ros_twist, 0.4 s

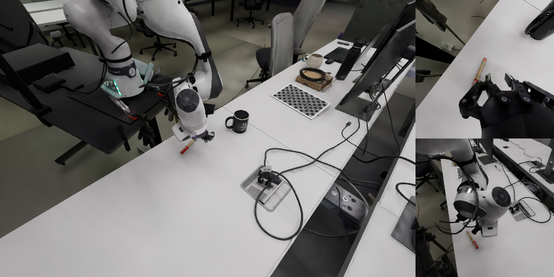R 442 -49 63, -11 37 -92, 96 29 0, 45. Camera 741 -531 681, -32 60 -73, 88 48 0

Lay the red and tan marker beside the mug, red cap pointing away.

twist: {linear: {x: -0.046, y: -0.033, z: 0.003}, angular: {x: 0.01, y: 0.00, z: -0.28}}
gripper: {position: 0.045}
